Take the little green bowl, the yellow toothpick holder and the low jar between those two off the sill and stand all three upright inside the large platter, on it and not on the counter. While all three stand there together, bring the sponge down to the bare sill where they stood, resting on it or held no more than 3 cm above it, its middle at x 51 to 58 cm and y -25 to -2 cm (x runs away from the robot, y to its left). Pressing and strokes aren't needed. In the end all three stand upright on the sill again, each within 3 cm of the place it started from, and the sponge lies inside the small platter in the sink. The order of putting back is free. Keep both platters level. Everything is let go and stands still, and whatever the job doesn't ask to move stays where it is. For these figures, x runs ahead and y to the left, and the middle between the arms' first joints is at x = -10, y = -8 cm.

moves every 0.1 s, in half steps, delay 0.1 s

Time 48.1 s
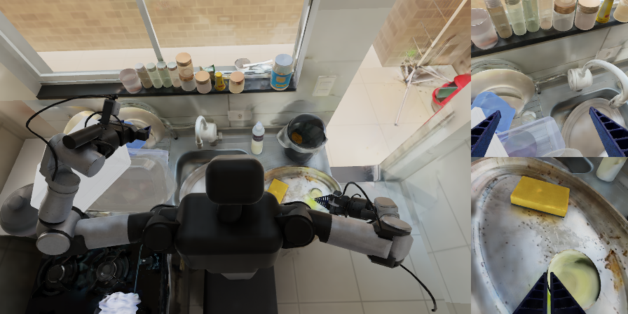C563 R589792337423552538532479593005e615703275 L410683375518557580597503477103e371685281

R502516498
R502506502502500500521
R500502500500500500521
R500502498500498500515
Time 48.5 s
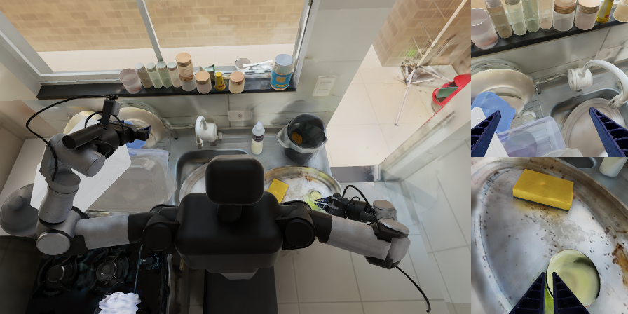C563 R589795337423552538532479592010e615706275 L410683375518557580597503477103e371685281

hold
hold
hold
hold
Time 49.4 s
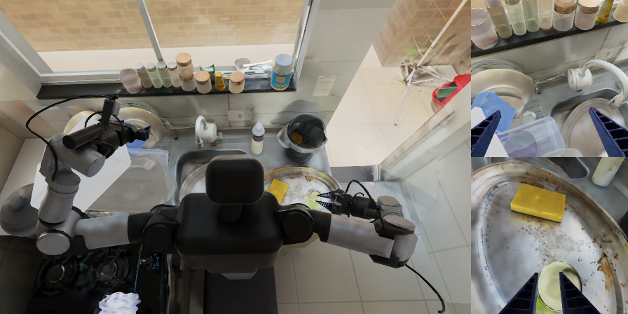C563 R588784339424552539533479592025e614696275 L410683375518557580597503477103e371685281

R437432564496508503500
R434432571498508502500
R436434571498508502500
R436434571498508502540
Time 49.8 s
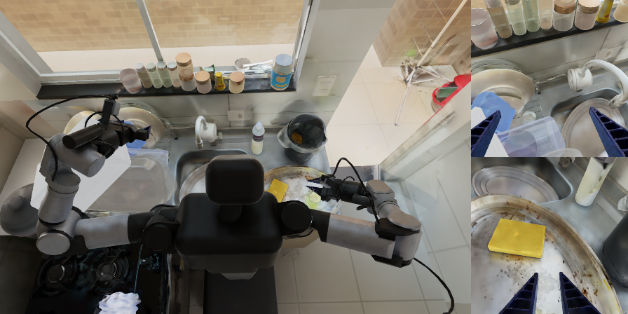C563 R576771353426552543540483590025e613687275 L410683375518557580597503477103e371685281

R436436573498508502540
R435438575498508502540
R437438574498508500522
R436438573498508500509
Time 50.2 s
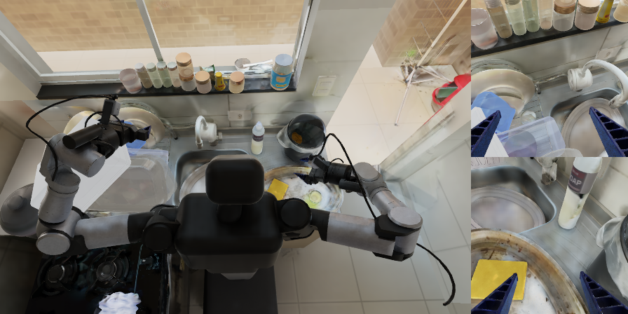C563 R564758369429552547548486587074e613683279 L410683375518557580597503477103e371685281

R437438574498508502500
R437436574498508502500
R437436574498510502500
R436436573498508502500
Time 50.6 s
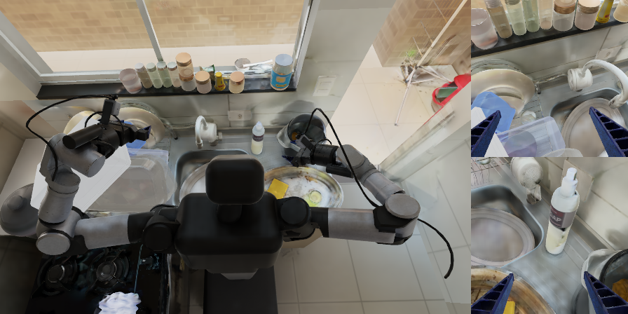C563 R551745385432553551555490583079e613680289 L410683375518557580597503477103e371685281

R436436573498508502500
R439434576500510502500
R439432574500508502500
R437430574500508502500
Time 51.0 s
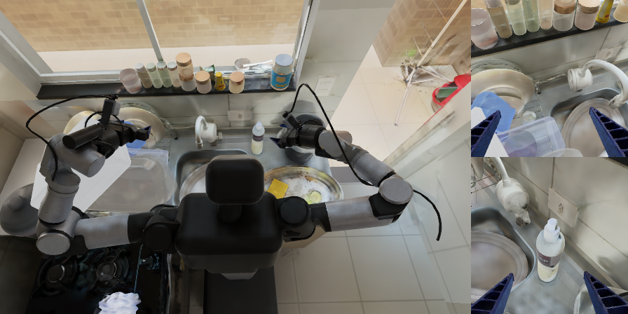C563 R538733400436553555561493579079e611679304 L410683375518557580597503477103e371685281

R439430574500510502500
R436430573498510502500
R438430572498510502500
R438428572501510504500
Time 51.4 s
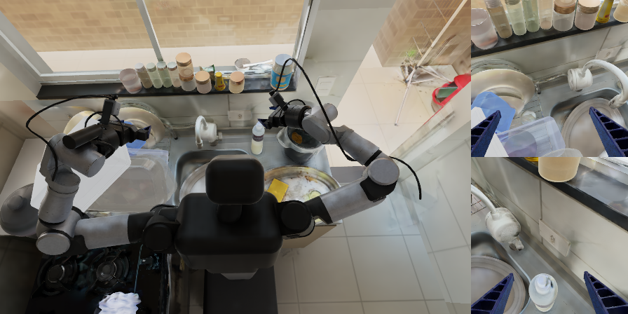C563 R525719416439554559568496574079e605677321 L410683375518557580597503477103e371685281

R438430572499510504500
R438434572498510502500
R441432574498512502500
R441436574498508502500
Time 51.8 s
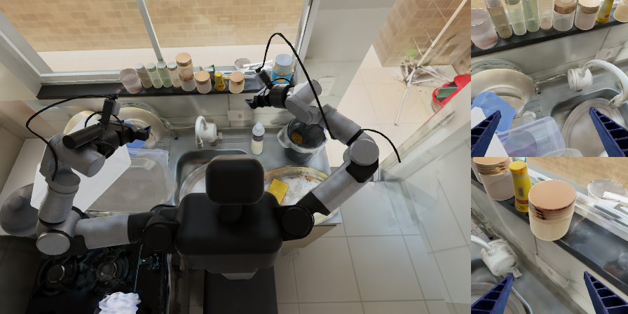C563 R512706431442553562573499569079e591673335 L410683375518557580597503477103e371685281

R441438574500506502500
R466462544
R492484513
hold
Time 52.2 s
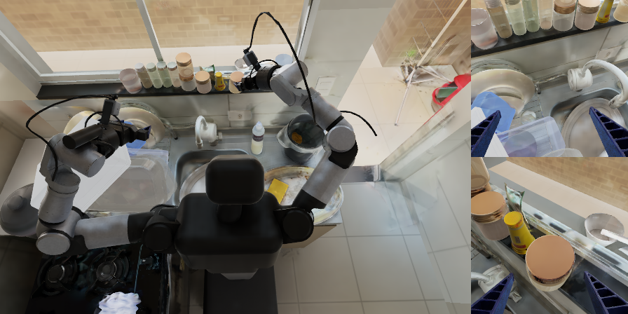C563 R503697442444553564575500566079e577670345 L410683375518557580597503477103e371685281

hold
hold
R486516514
R474526528
R472530531
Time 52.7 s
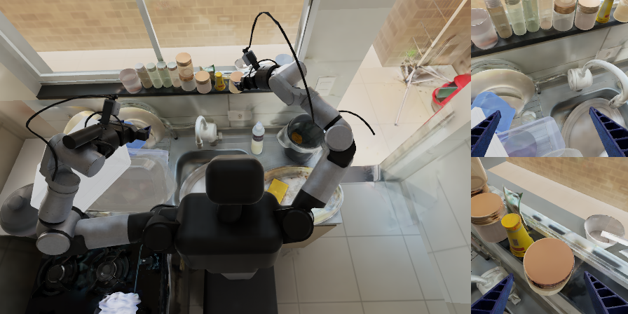C563 R501698444444553564575500566079e576670346 L410683375518557580597503477103e371685281

R485516521
R492512513
R490510514
R491508507500500500472
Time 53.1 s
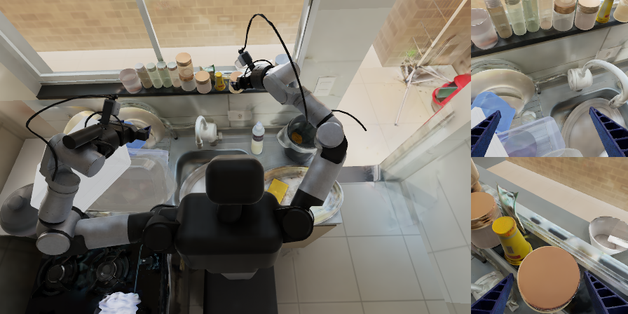C563 R498702448444553564575500566079e571672349 L410683375518557580597503477103e371685281

R498502502500500500472
R500498502500500500484
R500498502500500500488
R498500500500500500488
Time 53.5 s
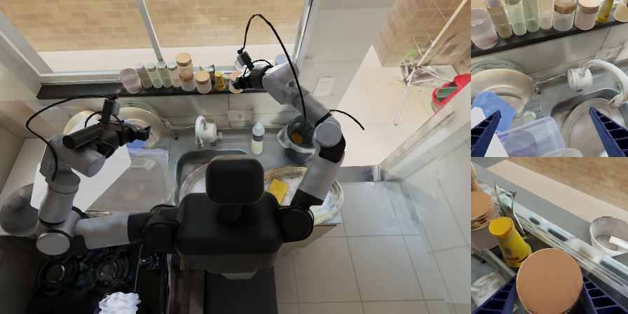C563 R497703449444553564575499566064e570673350 L410683375518557580597503477103e371685281

R498500498500500502488
R498476498
R502454502
R498458502
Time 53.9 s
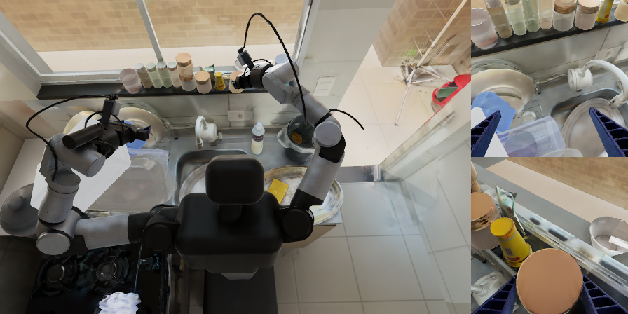C563 R497700448444553564575500566064e570672350 L410683375518557580597503477103e371685281

R498484500
hold
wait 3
R503498495500498498490e502496498
R515492479501492494490e516488487
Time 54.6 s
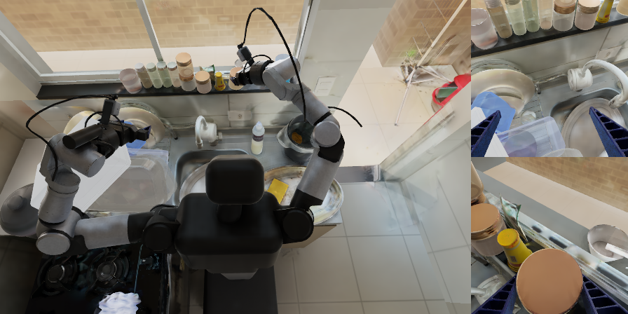C563 R497697448444553564575500566064e569670349 L410683375518557580597503477103e371685281

R534488456502486490490e538480472
R549488434502482486490e556474457
R557494408502476484490e568472443
R560500388500470486490e578476427
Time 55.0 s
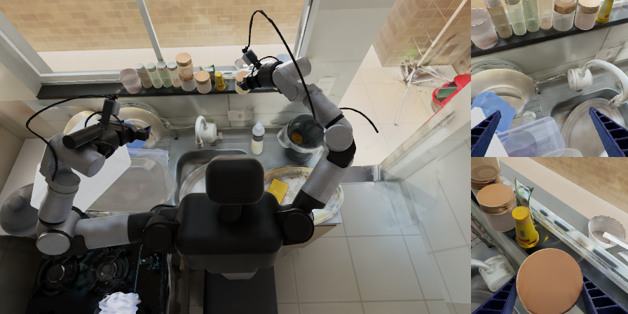C563 R505695437441557558567493574064e577667342 L410683375518557580597503477103e371685281

R561510367496466488490e581484419
R554518350495462495490e583496410
R542522336494460503490e581512407
R526524328493458509490e575526408
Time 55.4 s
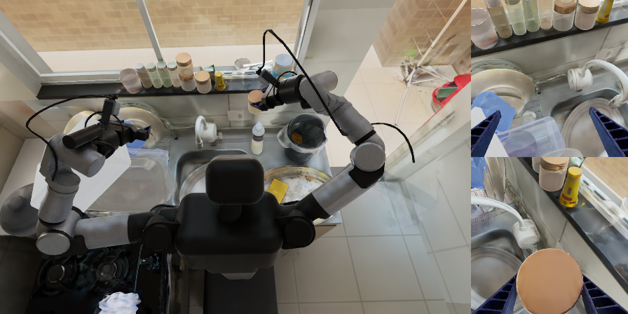C563 R517696408431561540544491589064e594665325 L410683375518557580597503477103e371685281

R508520327496456515490e566538413
R495514335497458521490e557548422
R487506348497460523490e545550434
R487500373499466522490e533546448
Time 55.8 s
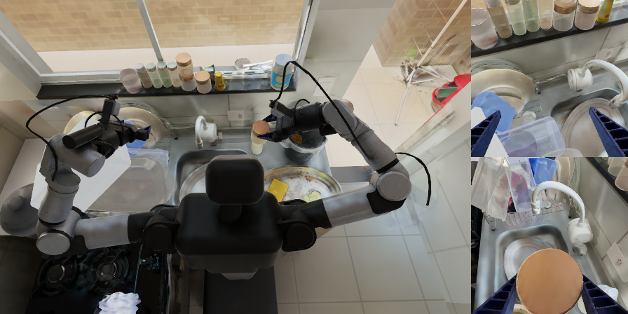C563 R519699377417553517518496598064e607672309 L410683375518557580597503477103e371685281

R487496405501474518490e523536462
R491498443502484510490e513524480
R497500478501494504490e505512493
R499500494
